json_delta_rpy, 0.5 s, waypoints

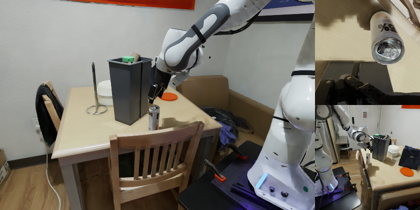R 535 116 186, 25 9 -96, -35 94 -1, 88. Camera -55 641 525, 67 -61 -42, -66 -75 5

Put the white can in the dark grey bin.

{"arm": {"position": {"x": -1.1, "y": 1.8, "z": -43.9}, "rotation": {"roll": 0.5, "pitch": -0.7, "yaw": -0.3}}}
